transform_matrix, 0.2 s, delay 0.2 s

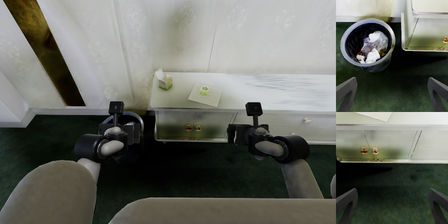R 455 -215 544, 75 0 -67, 0 -100 0, 89. L 454 224 545, 75 -1 -66, 0 -100 1, 89. Base. Camera 67 58 1044, 70 0 -72, 1 -100 0
right matrix: 0.665 0.002 0.747 0.455 -0.002 -1.000 0.004 -0.215 0.747 -0.005 -0.665 0.544; gripper: 0.089
left matrix: 0.659 -0.002 0.752 0.454 0.004 -1.000 -0.007 0.224 0.752 0.007 -0.659 0.545; gripper: 0.089
base: 0.000 0.000 0.000

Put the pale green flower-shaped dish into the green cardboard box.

right matrix: 0.665 0.001 0.746 0.454 -0.003 -1.000 0.004 -0.215 0.746 -0.005 -0.665 0.544
left matrix: 0.659 -0.002 0.752 0.454 0.004 -1.000 -0.007 0.223 0.752 0.008 -0.659 0.545
base: 0.020 0.001 0.000
